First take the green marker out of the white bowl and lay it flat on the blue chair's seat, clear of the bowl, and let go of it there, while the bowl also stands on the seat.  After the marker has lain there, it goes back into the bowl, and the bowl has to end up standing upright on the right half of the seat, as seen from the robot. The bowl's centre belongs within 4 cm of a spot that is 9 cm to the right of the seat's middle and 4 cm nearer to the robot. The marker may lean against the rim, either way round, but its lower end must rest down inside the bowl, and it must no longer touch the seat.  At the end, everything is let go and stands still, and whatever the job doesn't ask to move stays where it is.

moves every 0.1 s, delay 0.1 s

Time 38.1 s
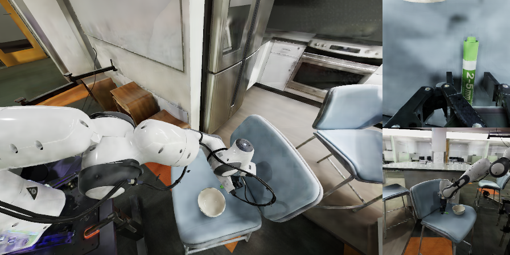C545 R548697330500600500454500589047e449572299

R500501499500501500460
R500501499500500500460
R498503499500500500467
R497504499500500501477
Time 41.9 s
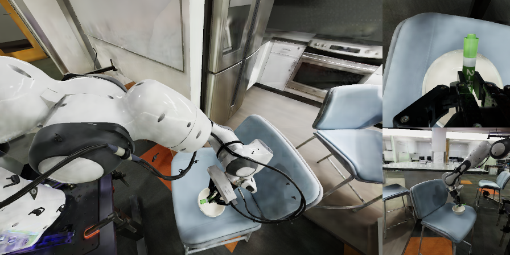C545 R516673300450584478459499591017e455544295

R494476496
R496476497
R497476498
R497477498
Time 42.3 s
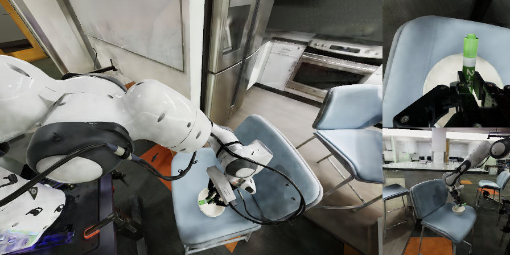C545 R515672300450584478459499591017e455543295

R497477498
R497478498
R498482499
R498488500
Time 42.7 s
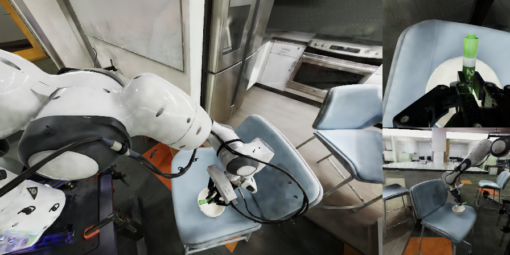C545 R515668299450583477458500591017e454540295

R498495501
R498501501
R499504500
R501505500
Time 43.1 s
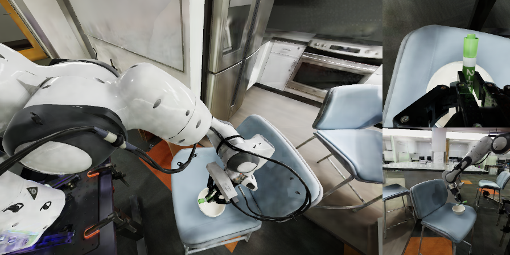C545 R514666299449583476457500590017e454537295

R503504500
R504503501
R504503501
R504503502
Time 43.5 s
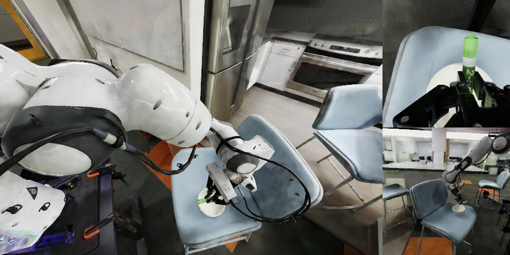C545 R514666299449583476458500591017e454537294

R504503502
R504503501
R505503501
R504503500
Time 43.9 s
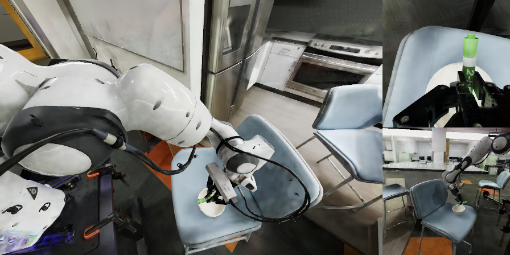C545 R514666299449583477458500591017e454537294

R503503500
R502503500
R502503500
R501503500
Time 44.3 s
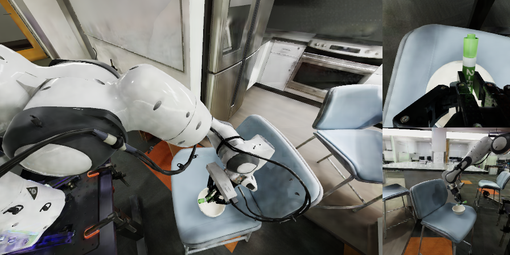C545 R515666299450583477458500591017e454537294

hold
hold
hold
hold
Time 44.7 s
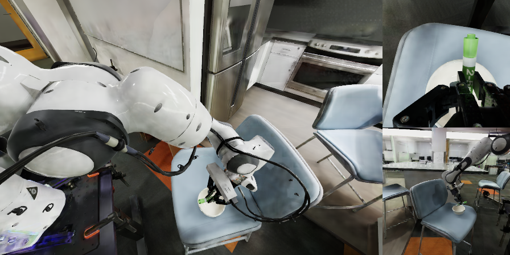C545 R515667299450583477458500591017e454539294

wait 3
R500512499
R500523499
R501531500
R502527500
R504525500
